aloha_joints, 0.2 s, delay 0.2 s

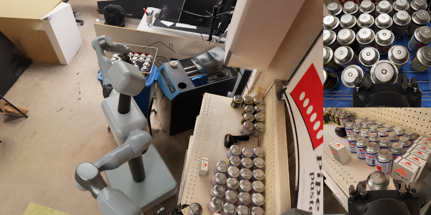R joints 7 -76 -52 96 75 -13 -73, 65 -642 115, 78 1 -62, 2 -100 0, 68. L joints 78 32 10 -81 -156 27 -13, 310 750 -166, 17 29 -94, 78 -62 -5, 66. Camera -179 -770 1267, 29 53 -80, 87 -49 0
[1.369, 0.557, 0.180, -1.418, -2.728, 0.479, -0.228, 0.74, 0.130, -1.329, -0.901, 1.671, 1.307, -0.235, -1.268, 0.76]

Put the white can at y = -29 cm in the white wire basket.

[1.407, 0.441, 0.124, -1.400, -2.669, 0.419, -0.269, 0.28, 0.151, -1.295, -0.925, 1.730, 1.304, -0.244, -1.185, 0.76]
